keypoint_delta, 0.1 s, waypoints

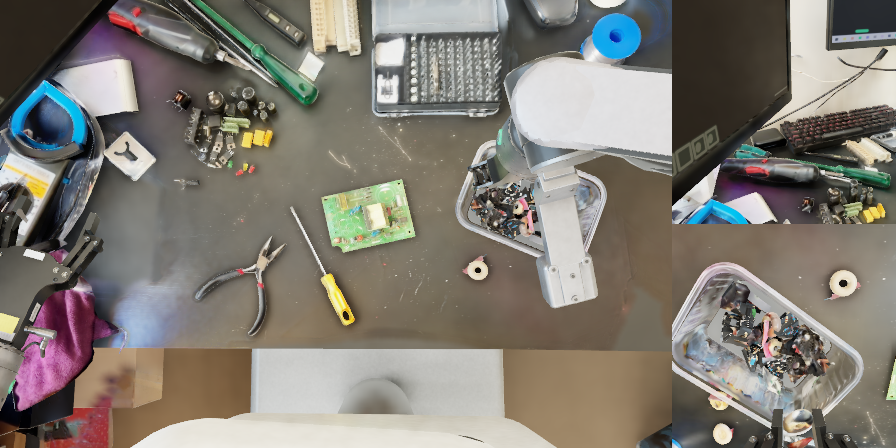R 140 759 163, 3 100 6, -98 4 -21, 21. L -335 700 112, 25 27 93, 97 1 -26, 70. Camera 855, -6 99 15, 100 6 0

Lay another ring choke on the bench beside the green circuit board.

R495491520488502478500499495
